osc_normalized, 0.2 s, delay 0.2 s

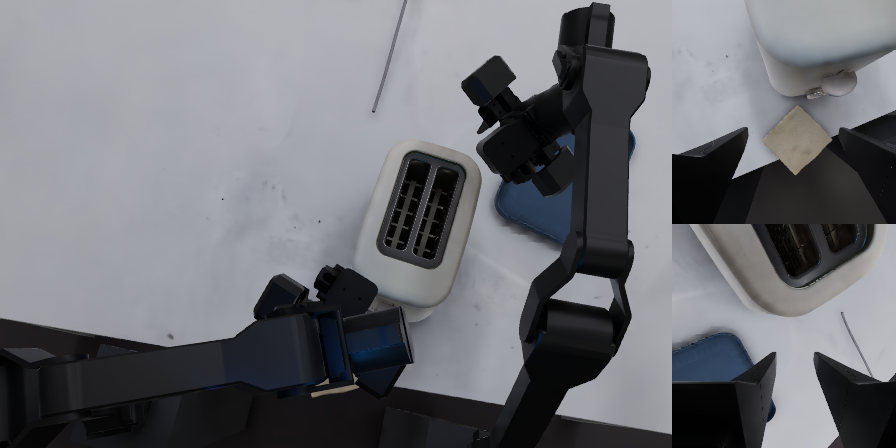R 452 -179 164, 9 32 -94, 56 76 32, 34. L 161 -26 140, 31 -12 -94, -34 -94 1, 85. Camera 78 -39 917, 27 6 -96, 21 -98 0

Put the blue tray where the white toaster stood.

[0.000, 0.000, 0.000, 0.000, 0.000, 0.000, 0.21, -0.108, 0.022, -0.094, -0.282, 0.077, 0.211, -0.99]
